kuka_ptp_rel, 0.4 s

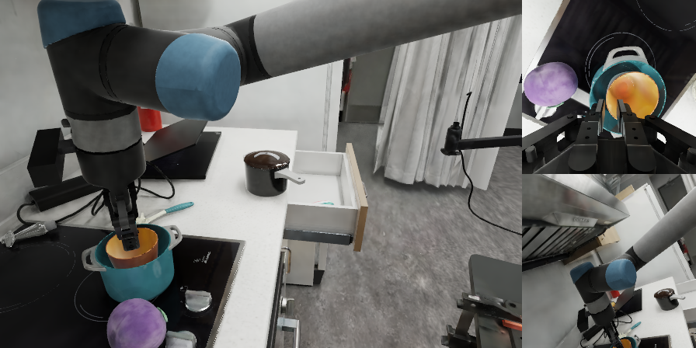R joints -175 -57 74 -112 -95 -44, 715 176 321, 10 -8 -99, 75 -65 12, 16. Camera 375 444 614, 39 -81 -45, -90 -43 0

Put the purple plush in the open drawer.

PTP_REL {A1 0.44, A2 -0.22, A3 0.38, A4 0.48, A5 0.59, A6 7.77}
